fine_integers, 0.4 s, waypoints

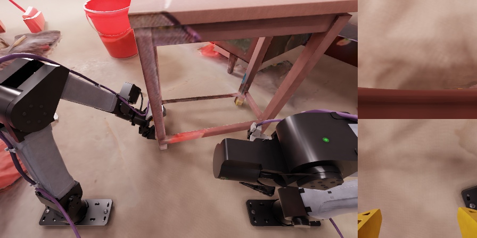R 73 -153 154, 34 4 -94, -36 -92 -17, 69. L 314 77 25, 7 -75 -65, -99 -13 5, 70. Camera -87 0 563, 63 0 -77, 0 -100 0
7271,-15311,15371,-29314,5983,-5081,6944,31361,7698,2451,18395,-15812,7936,6996

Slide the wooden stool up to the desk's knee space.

7272,-15319,15363,-29317,5984,-5082,6986,31120,2834,5313,17708,-15764,9351,7006
